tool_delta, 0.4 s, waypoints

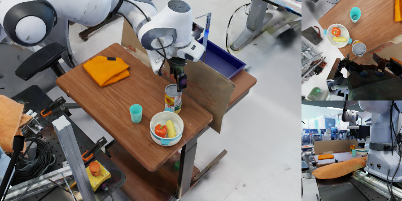R 94 1019 890, 2 100 0, -24 1 97, 88. Camera 1175, 0 78 62, 100 0 0

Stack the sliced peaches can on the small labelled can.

R505500471499503501499
